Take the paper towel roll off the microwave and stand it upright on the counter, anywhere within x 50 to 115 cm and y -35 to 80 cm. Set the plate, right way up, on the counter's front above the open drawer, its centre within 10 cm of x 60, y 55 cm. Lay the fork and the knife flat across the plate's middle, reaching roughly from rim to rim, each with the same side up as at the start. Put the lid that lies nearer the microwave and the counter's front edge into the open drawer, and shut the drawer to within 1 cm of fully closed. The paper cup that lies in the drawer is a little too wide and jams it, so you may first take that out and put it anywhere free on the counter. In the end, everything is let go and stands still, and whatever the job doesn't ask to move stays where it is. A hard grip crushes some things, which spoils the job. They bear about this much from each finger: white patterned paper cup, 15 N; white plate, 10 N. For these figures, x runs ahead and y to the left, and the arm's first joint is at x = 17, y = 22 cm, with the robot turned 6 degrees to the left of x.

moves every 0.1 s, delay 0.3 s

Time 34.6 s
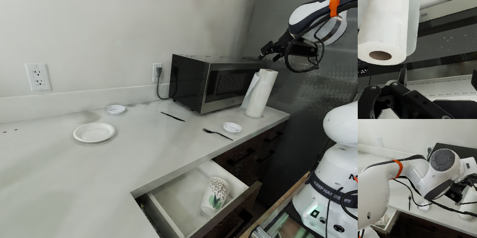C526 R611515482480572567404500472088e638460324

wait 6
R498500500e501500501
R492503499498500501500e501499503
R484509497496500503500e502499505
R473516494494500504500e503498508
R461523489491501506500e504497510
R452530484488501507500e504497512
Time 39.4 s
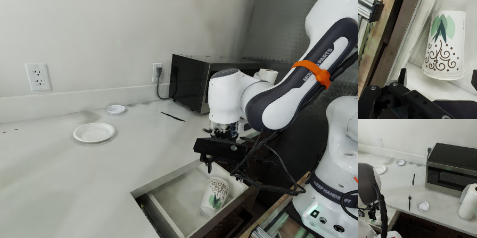C526 R548604363522598498413520545088e618456353

R501497501
R500497501
R500497501
R500498501
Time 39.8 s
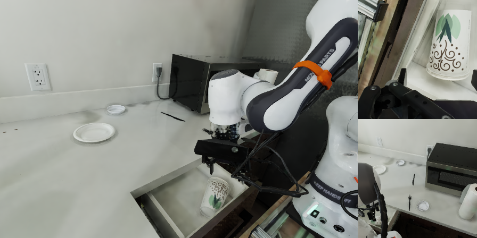C526 R550604362524597498414522546088e618456353

hold
hold
R502501501
R502501500
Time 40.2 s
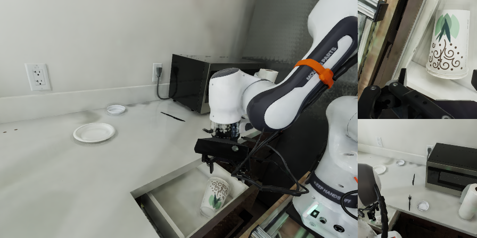C526 R549603362524597499414521546088e619455353

R501501500
hold
hold
hold
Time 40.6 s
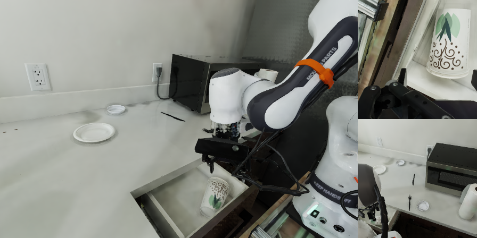C526 R550604362524597499414522546088e619455353

R498503500
R497506500500499499500
R497507499
R496510499500499498500
R495513499
R495514499501500497500
R493515500
R490516500
R488515500
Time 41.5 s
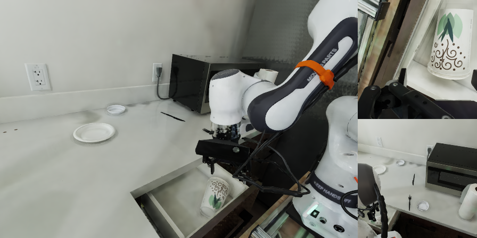C526 R551604362525597499414522545088e618456353

R487516499501500498500
R487516499
R487516499
R487517499
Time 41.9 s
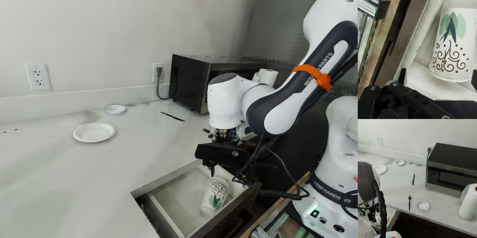C526 R551606362527596500414524545088e616456353

R500500500
R500500500
hold
hold
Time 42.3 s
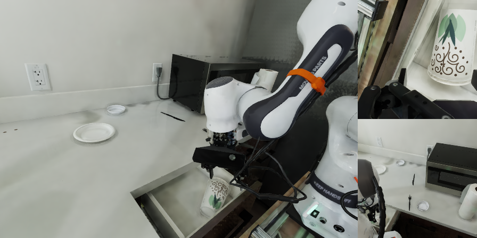C526 R550609361528596501414525545088e612457353

hold
hold
R500503500
R498506499500500499500
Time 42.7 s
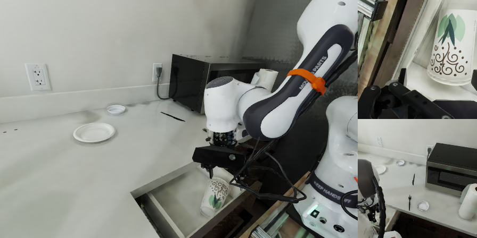C526 R550608362528596501414525545088e612457353

R497507499
R496510499501500498500
R495512499
R494514498
R491515498501499498500
R489516497
R487516497500499498500
R486517497
R485517497501500498500
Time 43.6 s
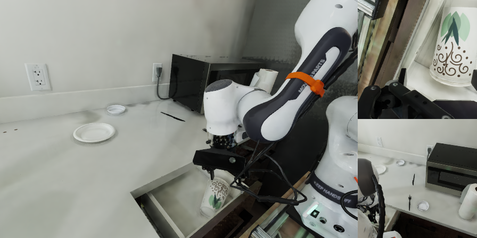C526 R552610362530595502415526546088e611457353

R486517497
R486517497
R486518496500499499500
R486517496
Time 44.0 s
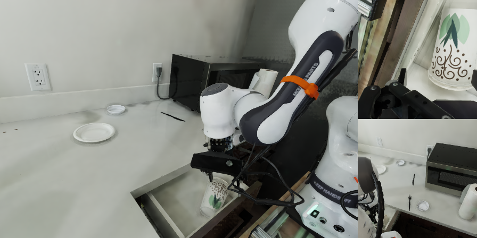C526 R551612362532595502415527545088e607458354

R486517496501499499500
R486518496
R486518496
R486518495500499499500
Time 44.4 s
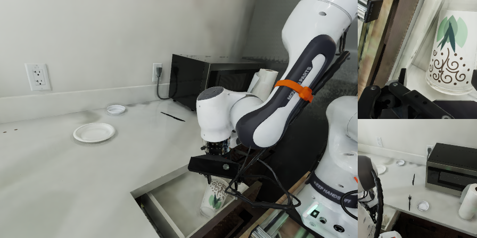C526 R550614361533594503416528545088e603459354

R486519495500499498500
R486518495
R486518495
R487519495501500498500
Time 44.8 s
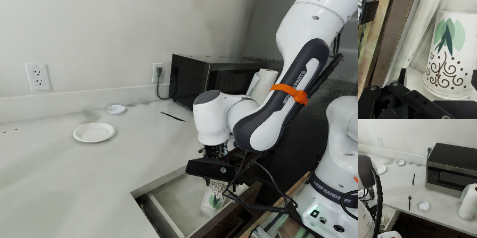C526 R549617361534594504416529545088e600460355

R487518496
R488519496
R488519496501499498500
R489518496
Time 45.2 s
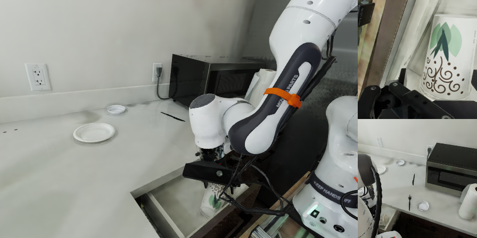C526 R548619361536593504416530545088e596462355

R489519496501499498500
R490519496501499497500
R491519497501499497500
R493519498501499497500
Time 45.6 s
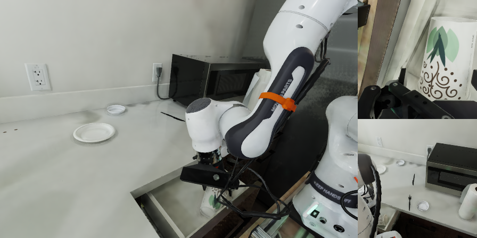C526 R547621361537593504417531545088e593463356

R494519498501500496500
R495518499501500496500
R495518499501500496500
R497518500502499495500
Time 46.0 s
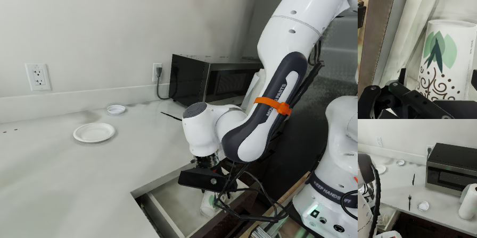C526 R546624361539592505417533545088e589465356

R497517500502499495500
R498517500502499494500
R498517501501500494500
R498516501501500495500
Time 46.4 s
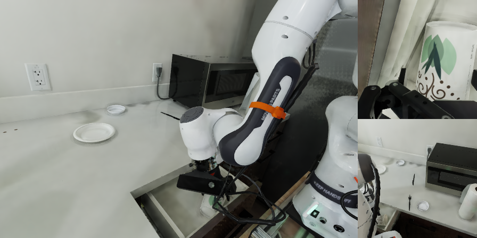C526 R547627361541591505418534545088e586467356

R497514501501500496500
R497512501501499497500
R496510501501499497500
R496508501
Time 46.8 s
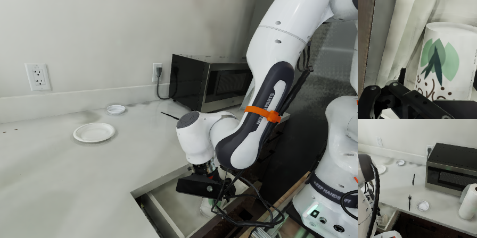C526 R547629361544590506419537546088e583469356

R496508501
R496508501
R497508500
R498506500
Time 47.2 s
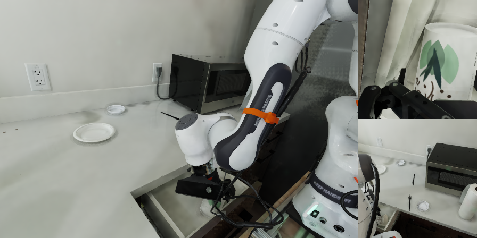C526 R548630361545589506419538546088e582470357

R499504500
hold
hold
R500497501
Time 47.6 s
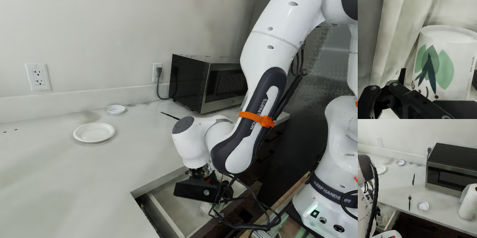C526 R547632361546588507420539545088e579472356

R500497500
R501497500
R501497500
R501497500
R501497500
R501497500
R501497500
R501498500
R502499500
R502499499
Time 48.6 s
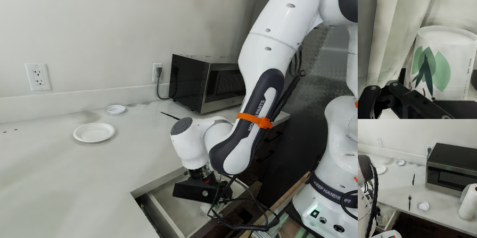C526 R546632361547588507420539545088e579472356

R502500499
R502500499
hold
hold
hold
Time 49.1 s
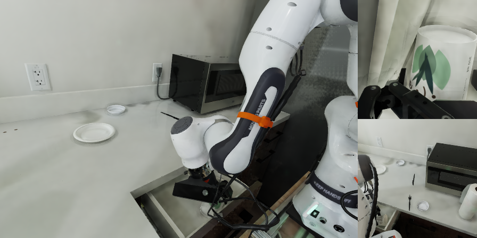C526 R546632361547588507420539545088e579472356

hold
hold
R499501500500500501486
R500501500500500501486
R500501500500500501490
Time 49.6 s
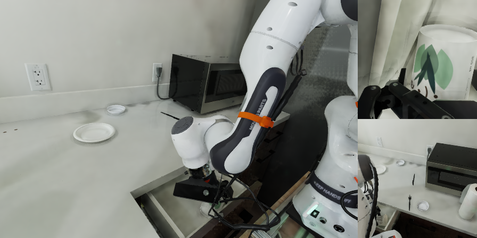C526 R547632361547588507420539545088e579472356

R499501500
hold
R498501500
hold
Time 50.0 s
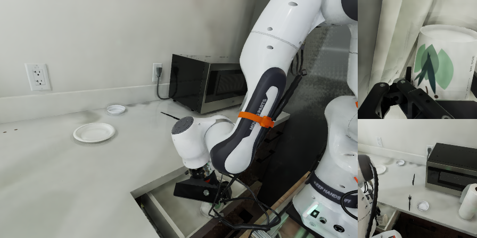C526 R547632361547588507420539545075e579472356

hold
hold
hold
hold
hold
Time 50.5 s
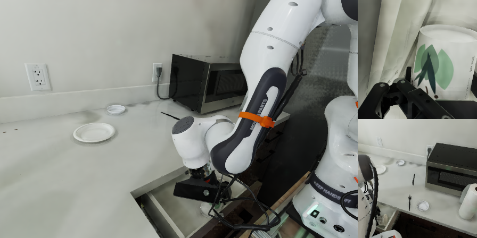C526 R547632361546588507420538545075e580471356

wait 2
R499494501499500507500
R498488502498500515500
R499479504497500520500
R503471506497500522500
R506460505497500516500
R508453503498499510500
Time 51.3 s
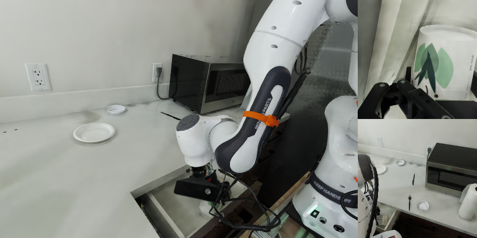C526 R545631361539592506417532545075e583469356

R506445500498498505500
R505440497498498503500
R506431496
R506425496
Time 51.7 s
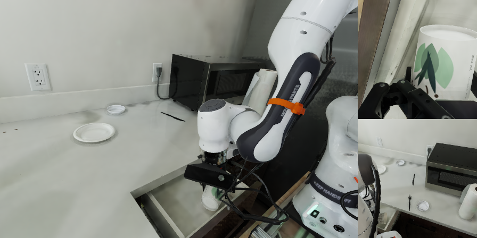C526 R545622362523597505413518546075e597462356

R506420496498499499500
R506418495497499498500
R505440493497498498500
R503462492496498498500
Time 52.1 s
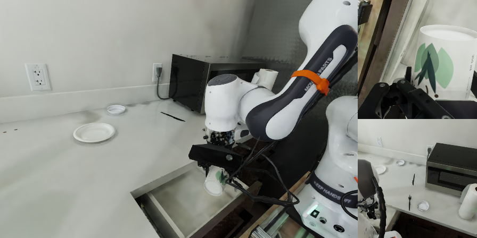C526 R545605362521598506413516546075e615456353

R502482491496498498500
R502494490495498497500
R502498490495498497500
R502499490495498496500
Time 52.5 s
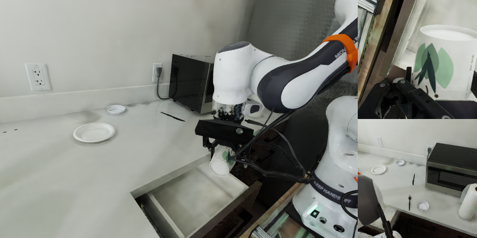C526 R546588363519598507413514547075e632455350

R500498492496498497500
R498498495498499498500
R496498498
R496499500
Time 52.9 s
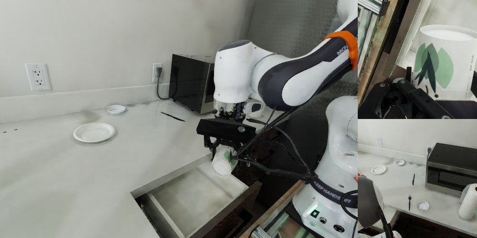C526 R547587362520598505413516546075e633455350

R497500501
R498501501
hold
hold
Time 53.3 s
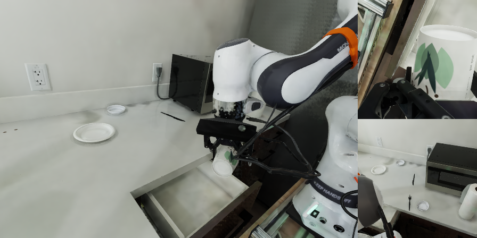C526 R546586361522598504412518545075e633455350

hold
hold
hold
hold
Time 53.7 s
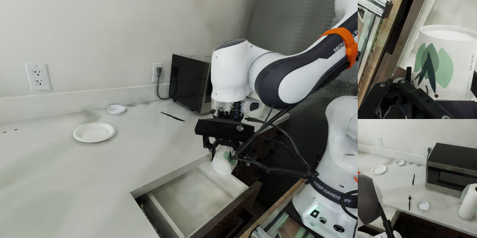C526 R546587361522597504413518545075e631455350

R489495500500491500500
R477490500501483500500
R466486501502477500500
R461486502503473499500
R459488503504472499500
R458490503504471498500
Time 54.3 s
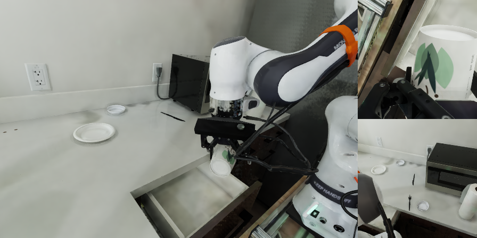C526 R544586360521598504410518539075e631455350

R458493503504471499500
R458494503504471499500
R457496503505471499500
R457497502505470500500
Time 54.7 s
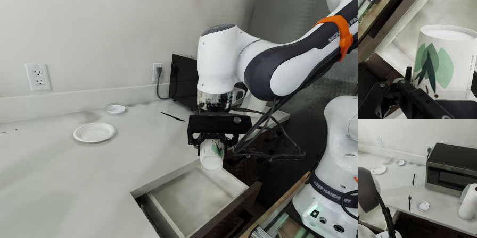C526 R531581360518598511402517511075e624455351

R456499501504470500500
R454501501504470501500
R453503501503470502500
R452505500503470503500
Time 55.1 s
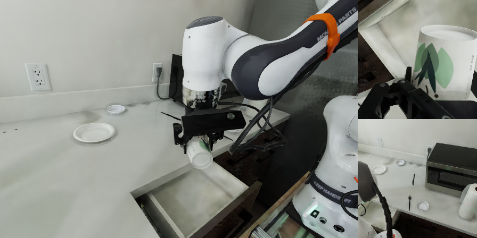C526 R522579360515597518402517487075e618456351

R452506499503470503500
R452506499503470503500
R451506498503470503500
R451506498503470503500
